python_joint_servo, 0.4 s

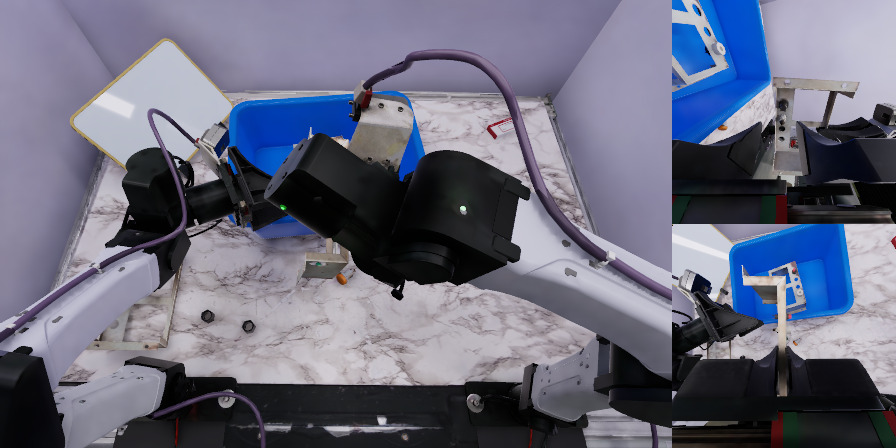R joints 69 98 112 -71 43 59, 223 20 299, 77 13 -62, 3 -99 -17, 11. L joints -9 72 34 27 53 -72, 285 108 216, 46 -88 -13, -9 -19 98, 56. Camera -24 32 715, 47 0 -89, 1 -100 1
right.servo_j([1.206, 1.709, 1.959, -1.244, 0.753, 1.027])
right.gripper.move(0.011)
left.servo_j([-0.154, 1.255, 0.585, 0.477, 0.933, -1.249])
left.gripper.move(0.056)

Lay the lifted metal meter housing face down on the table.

right.gripper.move(0.000)
left.servo_j([-0.157, 1.255, 0.581, 0.506, 0.939, -1.249])
